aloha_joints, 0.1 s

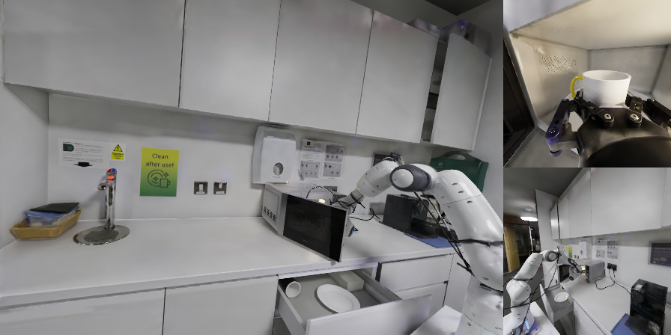R joints 4 34 -3 -106 162 128 14, 817 57 105, 96 26 0, 26 -96 0, 83. Camera -119 958 480, 86 -50 -9, -49 -87 10
[0.067, 0.595, -0.059, -1.850, 2.829, 2.232, 0.240, 0.95]

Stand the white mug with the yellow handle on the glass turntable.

[0.067, 0.597, -0.058, -1.852, 2.825, 2.233, 0.240, 0.48]
